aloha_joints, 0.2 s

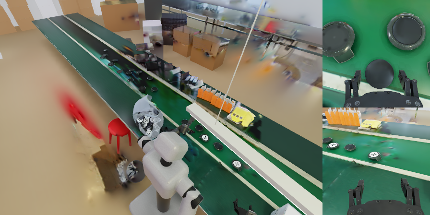R joints -39 18 72 -119 33 26 71, 267 -440 238, 90 35 -24, 37 -93 3, 72. L joints -22 15 16 -93 -68 55 63, 561 251 37, 61 18 -77, 27 -96 0, 72. Camera -299 -321 1348, 45 55 -70, 77 -64 0
[-0.390, 0.259, 0.284, -1.625, -1.180, 0.967, 1.106, 1.00, -0.686, 0.322, 1.255, -2.079, 0.568, 0.459, 1.238, 1.00]

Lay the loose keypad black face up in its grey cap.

[-0.392, 0.264, 0.288, -1.624, -1.181, 0.963, 1.103, 1.00, -0.686, 0.322, 1.255, -2.079, 0.568, 0.459, 1.238, 1.00]
